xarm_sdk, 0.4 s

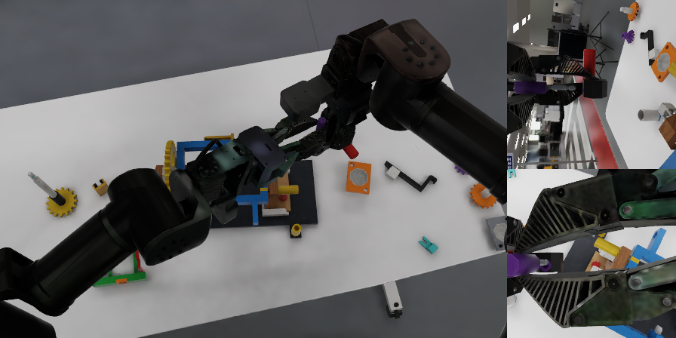R 519 -245 217, -13 8 -99, 93 35 -9, 7. L 519 -209 294, 42 -83 -35, 88 47 -7, 14. Camera 149 -28 1099, 36 -7 -93, -18 -98 0
right.set_servo_cartesian([519.0, -244.8, 217.2, -174.7, -6.8, 110.1])
right.set_gripper_position(62)
left.set_servo_cartesian([519.1, -209.3, 294.4, -168.1, 68.7, 129.5])
left.set_gripper_position(121)

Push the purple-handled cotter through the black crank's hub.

right.set_servo_cartesian([519.6, -241.7, 208.6, -175.3, -6.7, 115.2])
right.set_gripper_position(0)
left.set_servo_cartesian([497.0, -161.4, 299.2, -169.1, 69.7, 130.3])
left.set_gripper_position(4)
